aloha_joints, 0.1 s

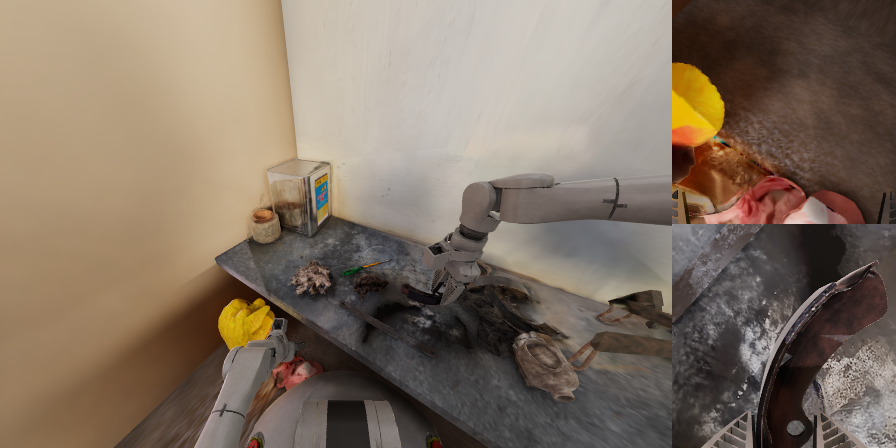R joints 69 -74 -133 -127 11 -38 67, 422 -297 100, 2 1 -100, 98 17 3, 36. L joints 66 -1 0 -102 1 55 -1, 435 217 -237, 50 -2 -87, -1 -100 2, 119. Base. Camera 43 24 604, 84 0 -54, 0 -100 0
[1.161, -0.018, 0.003, -1.778, 0.012, 0.966, -0.015, 0.99, 1.207, -1.289, -2.318, -2.208, 0.196, -0.667, 1.173, 0.30, 0.000, 0.000, 0.000]

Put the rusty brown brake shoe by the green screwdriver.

[1.161, -0.018, 0.003, -1.778, 0.012, 0.966, -0.015, 0.99, 1.261, -1.243, -2.380, -2.085, 0.133, -0.324, 1.183, 0.00, 0.000, 0.000, 0.000]
